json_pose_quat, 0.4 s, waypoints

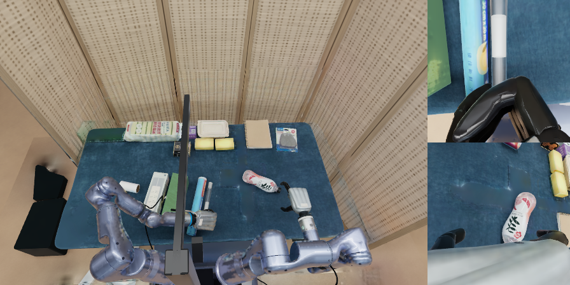R 307 -373 178, 39 53 -75, 89 -2 45, 97, tips -12 76 137, -18 158 142, -26 78 89, -36 77 70, -51 83 61. L 240 -13 75, 12 16 -98, -18 -97 -18, 21, tips 19 93 112, 41 114 138, 37 73 85, 46 78 65, 62 74 56. Camera -146 -46 1272, 57 -1 -82, -2 -100 0
{"right": {"position": [0.307, -0.373, 0.178], "rotation": [0.033, -0.621, -0.700, -0.350], "gripper": 0.097, "thumb": [-0.012, 0.076, 0.137], "index": [-0.018, 0.158, 0.142], "middle": [-0.026, 0.078, 0.089], "ring": [-0.036, 0.077, 0.070], "little": [-0.051, 0.083, 0.061]}, "left": {"position": [0.240, -0.013, 0.075], "rotation": [0.084, -0.991, 0.093, -0.052], "gripper": 0.021, "thumb": [0.019, 0.093, 0.112], "index": [0.041, 0.114, 0.138], "middle": [0.037, 0.073, 0.085], "ring": [0.046, 0.078, 0.065], "little": [0.062, 0.074, 0.056]}}

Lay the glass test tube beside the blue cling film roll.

{"left": {"position": [0.236, -0.025, 0.038], "rotation": [0.082, -0.991, 0.096, -0.049], "gripper": 0.000, "index": [0.041, 0.113, 0.138]}}
